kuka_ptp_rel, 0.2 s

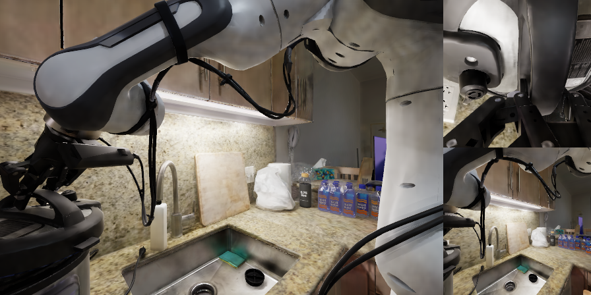R joints -10 -1 43 -119 3 153 1, 571 374 307, 47 31 -83, -52 85 3, 28. Camera 52 377 407, 68 -73 0, -73 -68 -1

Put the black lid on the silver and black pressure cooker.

PTP_REL {A1 0.69, A2 1.93, A3 -0.35, A4 0.06, A5 -2.74, A6 1.03, A7 2.13}
GRIP(0.2)
